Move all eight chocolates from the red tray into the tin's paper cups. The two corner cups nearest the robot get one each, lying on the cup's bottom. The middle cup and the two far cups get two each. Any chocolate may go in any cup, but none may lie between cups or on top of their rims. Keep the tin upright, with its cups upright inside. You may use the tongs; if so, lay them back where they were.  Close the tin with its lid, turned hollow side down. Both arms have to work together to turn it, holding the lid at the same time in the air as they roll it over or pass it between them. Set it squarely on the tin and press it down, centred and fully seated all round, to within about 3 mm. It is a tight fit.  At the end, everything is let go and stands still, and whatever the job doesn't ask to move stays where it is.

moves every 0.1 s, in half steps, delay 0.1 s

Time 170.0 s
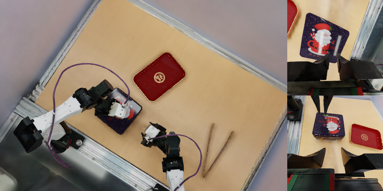C582 R505843262430539560562490578059 L466844277549582471474481405026

R510570440468498498500 L544500553535426537500
R509550454474500500500 L548500555535428537500
R505530471481500500500 L548502551535428535500
R501516483488500500500 L547502546535430535500
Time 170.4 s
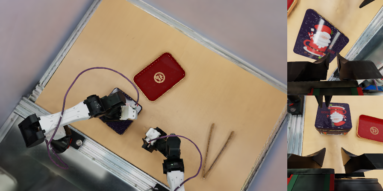C582 R506850256430546555561497579059 L471844273536592484500482402026

R499510491493500500500 L542518542534446528500
R500504496 L541534540533460519500
L528532549531472512500
L527524551531482504500
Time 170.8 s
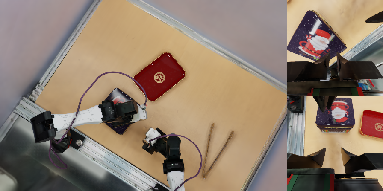C582 R506852254430548553561501579059 L476847270523597492519487403026

L534516554531488497500
R499498503 L539518551530494496500
L542520549529496494500
L544522548529498494500
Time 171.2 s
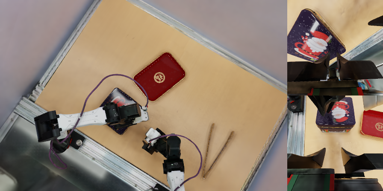C582 R506852254430548553561501579059 L477849268521598493521489403026

L544520548529498494500
R499498503 L543520546529498494500
L540520550529496494500
L540518553528496492500
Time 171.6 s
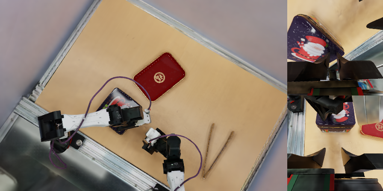C582 R506852254430548553561501579059 L479852267520598493519489402026

R500498504 L540522553528494492500
R500498504 L540528553525494491500
L541534552525496491500
L541534552525496491500
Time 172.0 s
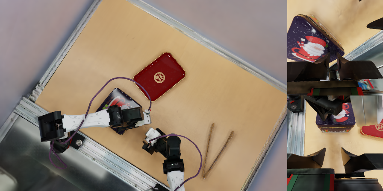C582 R506852254430548553561501579059 L479852267520598494518490402026

L541534552525496491500
L541534552525496491500
L541534552525496491500
L541534552525496491500
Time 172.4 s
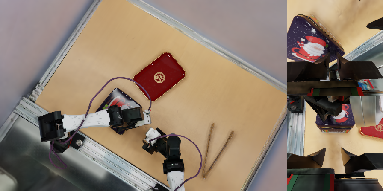C582 R506852254430548553561501579059 L479852267520598494518490402026

L541534552525496491500
L541534552525496491500
L541534552525494491500
L541534552525496491500
L541534552525496491500
L541534552525496491500
L541534552525496491500
L541534552525496491500
L541534552525496491500
R500500500 L500500500500500500500
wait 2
L503504517509498499500
L506504525511496498500
L503502512506498499500
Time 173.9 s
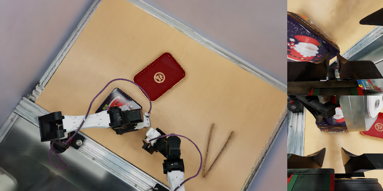C582 R506852254430548553561501579059 L479851262519597486516483403026

L501500502502500499500
hold
L501502509
L501502513507498500500
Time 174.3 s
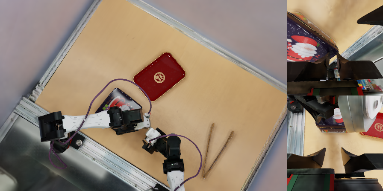C582 R506852254430548553561501579059 L479851261519597483516480403026

L502502518509498499500
L502504518510498501500
L503504520512498500500
L503504520512498500500
L502502518511498498500
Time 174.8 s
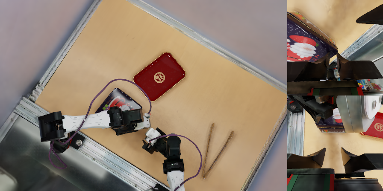C582 R506852254430548553561500579059 L478851260519597483516480403026

L502502515509500499500
L504502510
L504500507
L505500504
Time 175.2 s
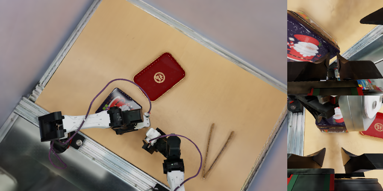C582 R506852254430548553561500579059 L478852262518597487517484403026

hold
hold
hold
hold
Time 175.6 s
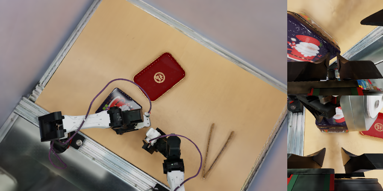C582 R506852254430548553561500579059 L479852263519597488517485403026

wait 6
L501486502
L502470503502500499500
L510470520508498498500
L519472531516496495500
L520480540517494494500
L517486539518494496500
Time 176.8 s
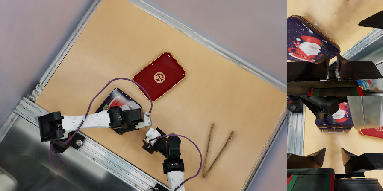C582 R506852254430548553561500579059 L480849264520598491517488402026

L517490539518496496500
L520490537517496494500
L522492536517496494500
L522492536516496495500
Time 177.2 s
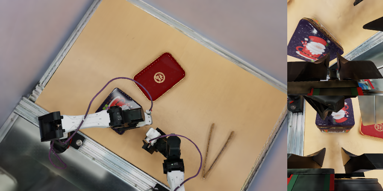C582 R506852254430548553561500579059 L481849267521598496517493402026

L524492535515494493500
L523494533513494494500
L520496528511496495500
L515498521508496498500
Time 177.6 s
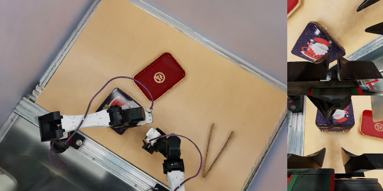C582 R506852254430548553561501579059 L482848270523597501518497402026

L515498517506498499500
L514498515506498499500
L514498515506498499500
L511498514
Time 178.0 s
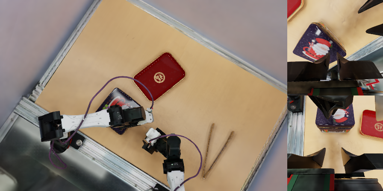C582 R506852254430548553561501579059 L483848270523597502519498402026

L510498513
L505500509
L503500505
hold
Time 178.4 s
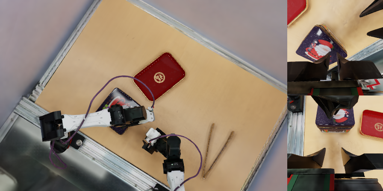C582 R506852254430548553561501579059 L484848272524597505519500402026

hold
L499508498
L499516498
L499524498
L496532498
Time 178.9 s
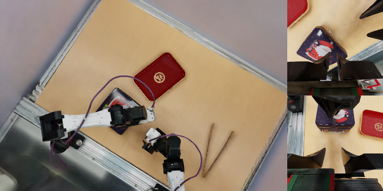C582 R506852254430548553561501579059 L485848272525597505519500402026

L491538496
L485540495
L483532496
L483530496
